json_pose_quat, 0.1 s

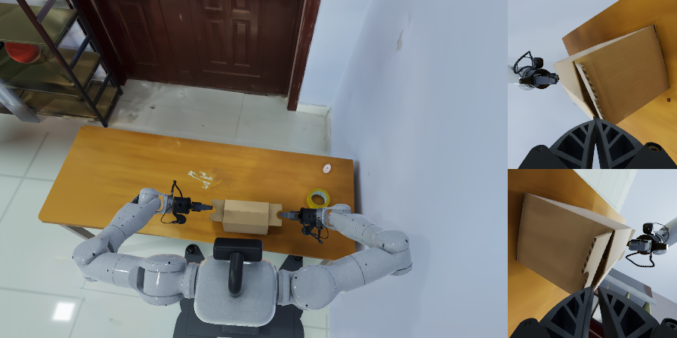R 346 -158 159, 12 92 -36, -34 38 86, 5. L 350 160 160, 10 -93 -36, 35 37 -86, 6. Camera -118 -35 1406, 48 1 -88, 6 -100 2
{"right": {"position": [0.346, -0.158, 0.159], "rotation": [0.148, -0.109, 0.818, 0.545], "gripper": 0.005}, "left": {"position": [0.350, 0.160, 0.160], "rotation": [0.143, 0.120, 0.815, -0.548], "gripper": 0.006}}

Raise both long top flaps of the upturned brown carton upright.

{"right": {"position": [0.344, -0.139, 0.155], "rotation": [0.094, -0.010, 0.819, 0.566], "gripper": 0.000}, "left": {"position": [0.347, 0.141, 0.155], "rotation": [0.086, 0.021, 0.818, -0.569], "gripper": 0.000}}
